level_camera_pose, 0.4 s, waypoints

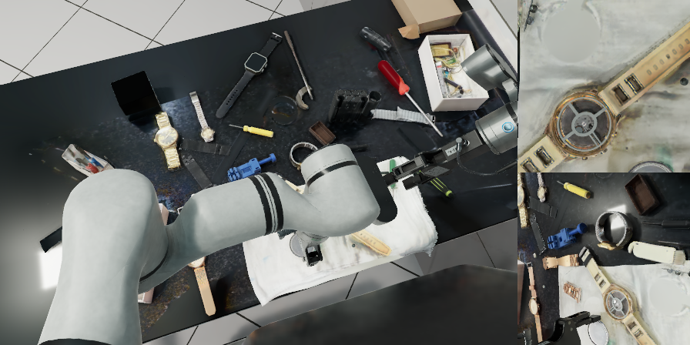R 240 587 215, -64 74 -19, 73 67 13, 60. L 82 691 129, 0 100 0, 29 0 -96, 48. Camera 703, 0 93 36, 100 0 0
R560647304436574481573567513060 L520673282500600500529500404048

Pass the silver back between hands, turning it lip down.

R558645303430568479567573512061 L520669282503600501529500404045
